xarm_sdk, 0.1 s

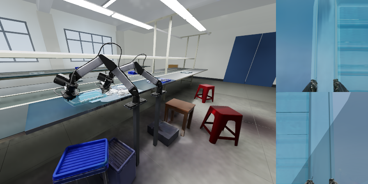R 345 305 54, 59 12 -79, 12 -99 -7, 13. L 353 593 65, 60 14 -79, 13 -99 -7, 14. Camera -543 710 371, 66 -68 -32, -71 -70 0
right.set_servo_cartesian([344.7, 305.3, 54.1, -175.1, -37.1, 3.6])
right.set_gripper_position(119)
left.set_servo_cartesian([353.3, 592.7, 64.6, -174.6, -37.9, 4.1])
left.set_gripper_position(126)

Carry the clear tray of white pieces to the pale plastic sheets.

right.set_servo_cartesian([342.5, 296.4, 33.0, -181.2, -39.0, 6.9])
right.set_gripper_position(0)
left.set_servo_cartesian([349.4, 584.5, 29.0, -180.3, -38.7, 6.6])
left.set_gripper_position(0)
